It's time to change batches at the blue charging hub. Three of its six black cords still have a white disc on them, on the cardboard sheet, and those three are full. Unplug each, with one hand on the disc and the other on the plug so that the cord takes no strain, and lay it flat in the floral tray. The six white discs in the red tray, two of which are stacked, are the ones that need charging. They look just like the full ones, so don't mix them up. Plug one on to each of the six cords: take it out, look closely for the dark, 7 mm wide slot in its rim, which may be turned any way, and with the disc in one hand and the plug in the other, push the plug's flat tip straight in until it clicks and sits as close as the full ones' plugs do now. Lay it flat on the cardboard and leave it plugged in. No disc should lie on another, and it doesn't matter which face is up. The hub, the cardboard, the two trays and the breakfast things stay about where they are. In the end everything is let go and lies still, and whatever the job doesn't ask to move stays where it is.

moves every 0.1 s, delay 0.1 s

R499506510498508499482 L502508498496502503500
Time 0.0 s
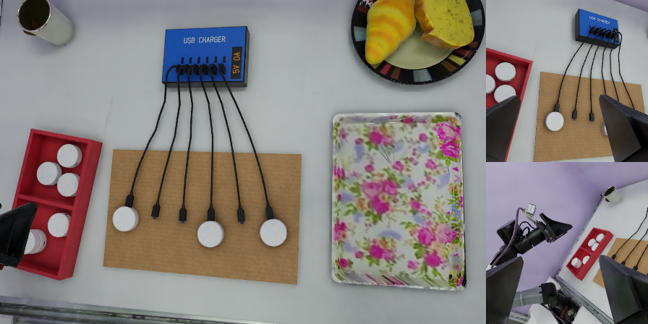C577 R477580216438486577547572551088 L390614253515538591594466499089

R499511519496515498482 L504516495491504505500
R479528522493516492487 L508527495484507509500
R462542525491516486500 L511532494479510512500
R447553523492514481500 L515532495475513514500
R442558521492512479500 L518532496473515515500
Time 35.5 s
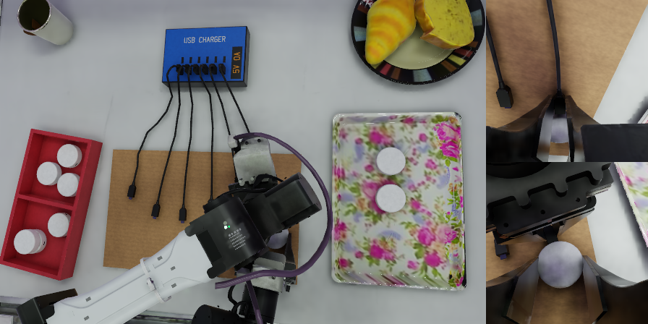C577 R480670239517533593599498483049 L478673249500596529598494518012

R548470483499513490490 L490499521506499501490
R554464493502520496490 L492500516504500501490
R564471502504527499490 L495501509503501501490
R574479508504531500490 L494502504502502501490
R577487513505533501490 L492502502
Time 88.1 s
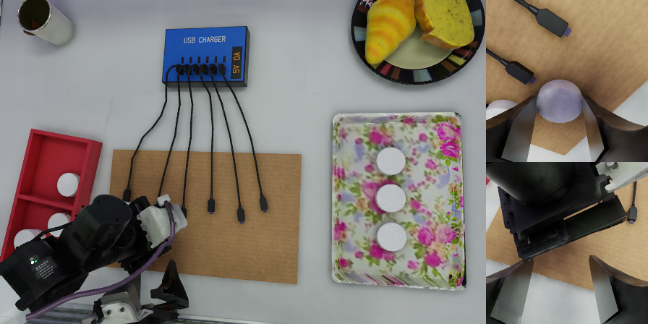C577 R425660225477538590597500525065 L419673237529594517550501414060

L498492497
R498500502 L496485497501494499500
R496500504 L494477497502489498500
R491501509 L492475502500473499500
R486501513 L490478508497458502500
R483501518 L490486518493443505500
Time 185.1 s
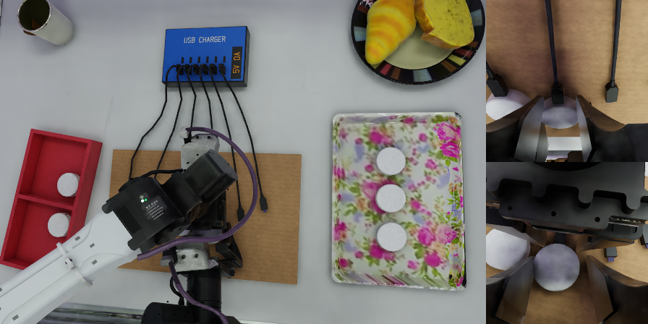C577 R449672243488538592599498513060 L448673249500599515600501498036

R498499496 L499498508504499500500
R500497495 L498493506
R501495494500499499500 L498489505502499499500
R505487491500501500500 L497480503502499497500
R507480490 L495470502502499496500
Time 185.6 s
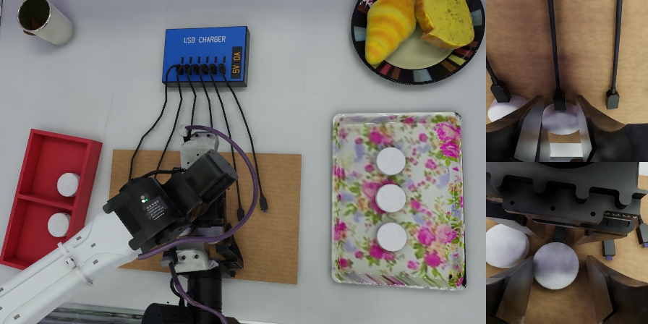C577 R450671242489539591599496514060 L448674250499598517600501499036

R523476483501505503500 L485459502501497496500
R538474478502508506500 L475451500499496496500
R555480470503509506500 L458453501496492496500
R563485467504510506500 L445459502493490496500
R548490474504507506500 L431472502490487496500
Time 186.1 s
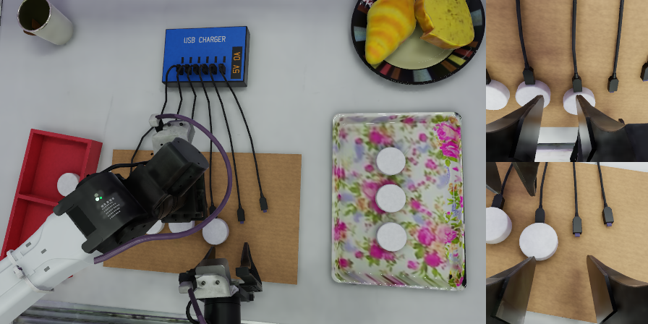C577 R463664231490540591599499512060 L439660255502598520600496506036

R530493483504505506500 L423482503488485495500
R512495494503504505500 L418489501487485495500
R503496498503502504500 L418492500487485494500
R499494501503502503500 L420493499488485493500
R498493501503502504500 L422493498489486493500
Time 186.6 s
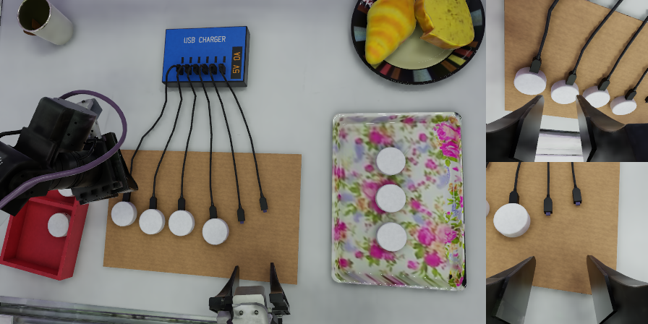C577 R471664226490539592599502510060 L405657262501600509594496532036

R496492502503502504500 L424495501490485492500
R496492502504502504500 L427498503492485492500
R496492502504502504500 L438505504494486492500
R496492502503502504500 L448513506495488493500
R497493502503502504500 L470517502494492493500
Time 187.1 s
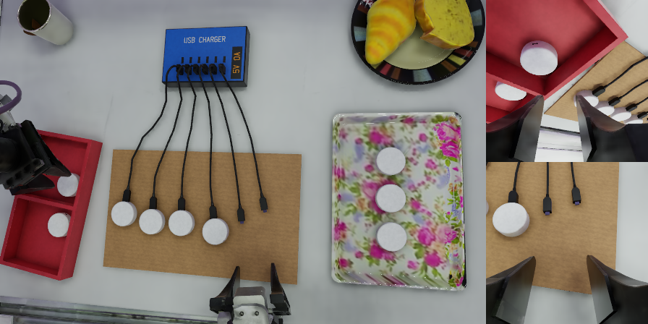C577 R471664226490538592599502510060 L372658266504600504583495556036

R497494502502502504500 L486517499494495494500
R497495502502501503500 L500509500497498495500
R497497501 L505503501499500495500
R498498500 L507502501499500495500
L507502500498500495500
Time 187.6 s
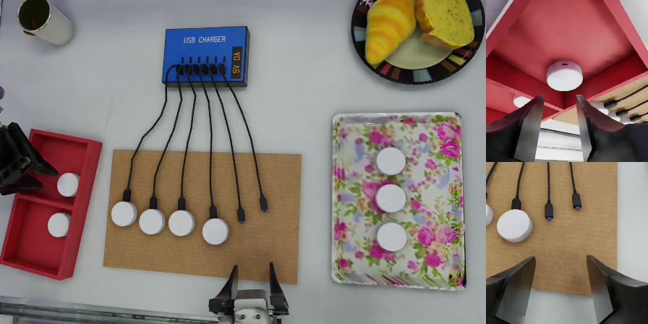C577 R470662226490535593600505508060 L367662266505600500580496559036

L507502500498500496500
L507502500498500496500
L506502500498500496500
L504500500
L502499501
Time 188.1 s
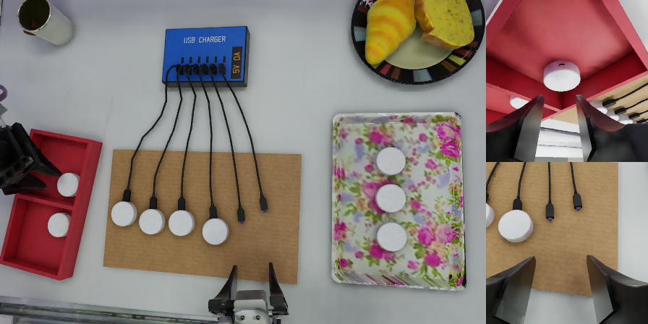C577 R470662226490535593600505509060 L369663266508600498580494560036

L501497502
L500497501
L499498500
L499499498
L499499498
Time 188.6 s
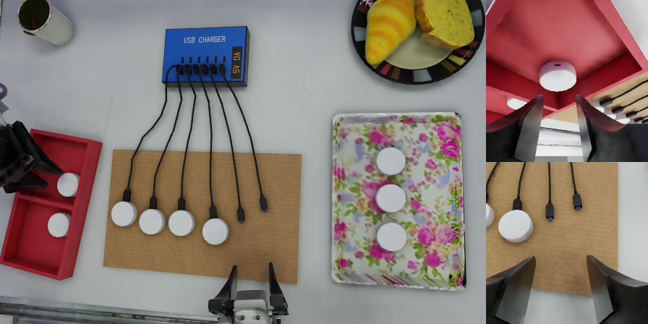C577 R470662226490535593600505509060 L369663267509600499580493560036

hold
hold
hold
hold
hold
L500502500500502501519
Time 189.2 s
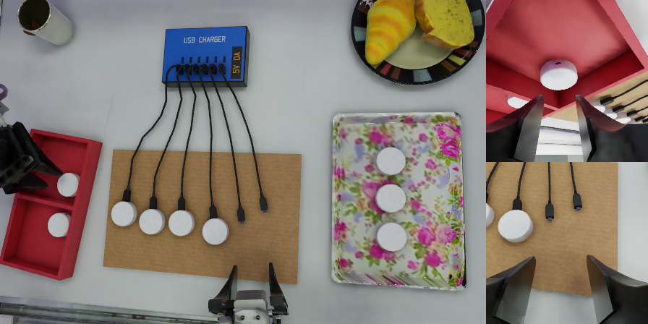C577 R470662226490535593600504509060 L369663266509600498580494559036

L502505499498505501519
L503512498496506501514
L504519497494506500500
L505522496492504500500
L506521496493503500500
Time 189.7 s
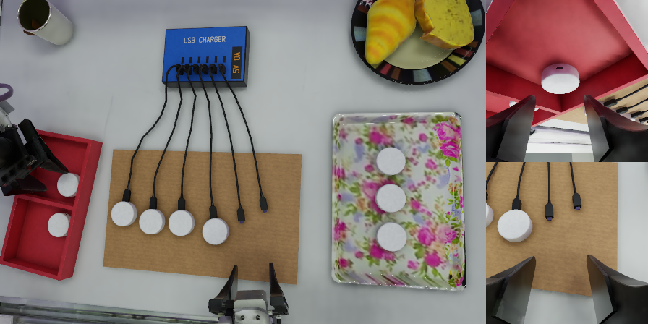C577 R470662226490535593600504509060 L369667266510599493582496557054

L506517497495502500500
L505511498497501500500
L504509498497501500500
L504511498497501500500
L504512497496501500500
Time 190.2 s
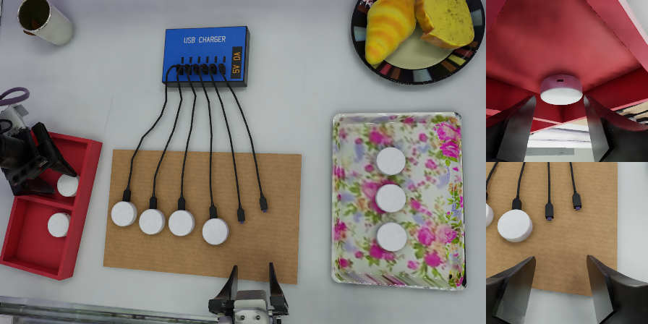C577 R470662226490535593600504509060 L370671265510599488583498556054

L504511498497501501500
L504509498
L504508499498501501500
L504507499
L503507499
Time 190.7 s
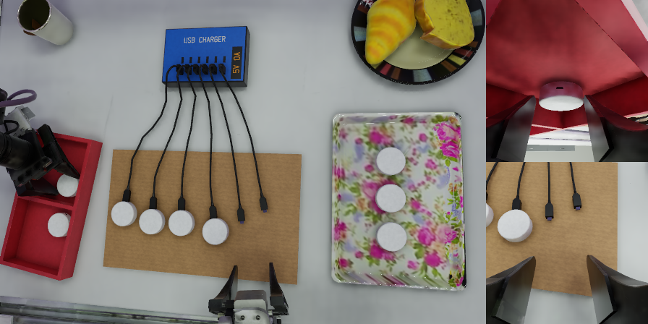C577 R470662226490535593600504509060 L370673264510598485583500556054

L503505500
L503504500
L503504500
L503503500
L501503500
